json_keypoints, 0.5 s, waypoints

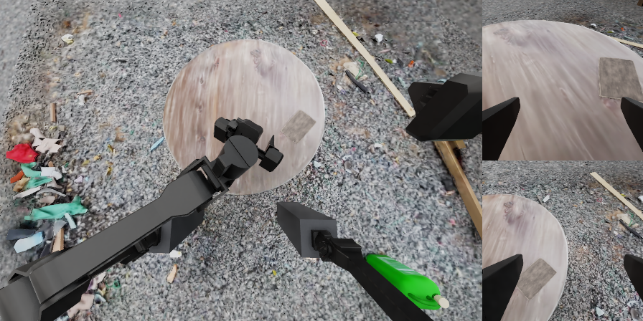R 349 -330 298, 77 0 -63, 1 -100 1, 86. L 365 -83 100, 73 -47 -49, -54 -84 0, 86. Camera 225 -53 481, 14 5 -99, 0 -100 -5
{"right": {"points": [255.7, -330.1, 374.4, 348.2, -277.0, 298.1, 349.2, -382.5, 298.8]}, "left": {"points": [277.4, -26.6, 158.7, 336.7, -127.6, 99.7, 394.0, -38.4, 99.6]}}

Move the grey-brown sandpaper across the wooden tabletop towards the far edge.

{"right": {"points": [255.7, -330.0, 374.5, 348.2, -276.8, 298.3, 349.2, -382.3, 298.9]}, "left": {"points": [289.3, -140.5, 91.6, 332.9, -251.6, 37.1, 404.9, -173.8, 39.0]}}
